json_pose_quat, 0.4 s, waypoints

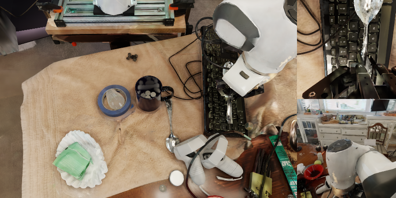R 478 402 66, -5 2 -100, 10 99 1, 11. Camera 777 145 641, -45 0 -89, 0 100 1
{"arm": {"position": [0.478, 0.402, 0.066], "rotation": [0.023, -0.052, -0.998, -0.007], "gripper": 0.011}}

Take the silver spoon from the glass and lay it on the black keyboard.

{"arm": {"position": [0.486, 0.406, 0.046], "rotation": [0.014, -0.048, -0.999, 0.000], "gripper": 0.000}}
